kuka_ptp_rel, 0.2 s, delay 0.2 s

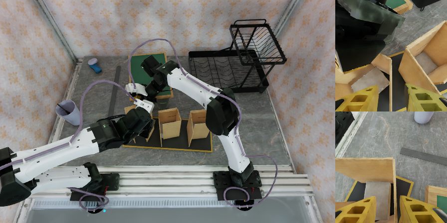R joints 43 127 118 -60 -42 -56, 289 120 169, -27 67 -69, 95 31 -8, 27. L joints -57 64 49 -34 -24 -25, 212 75 189, 66 -31 -69, -43 -90 0, 30. Camera -131 -2 854, 49 -1 -87, -2 -100 0

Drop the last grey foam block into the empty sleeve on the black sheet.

R: PTP_REL {A1 0.00, A2 0.05, A3 0.08, A4 -0.03, A5 0.02, A6 -0.06}
R: GRIP(26.9)
L: PTP_REL {A1 0.08, A2 0.04, A3 0.22, A4 -0.22, A5 -0.01, A6 0.23}
L: GRIP(30.8)
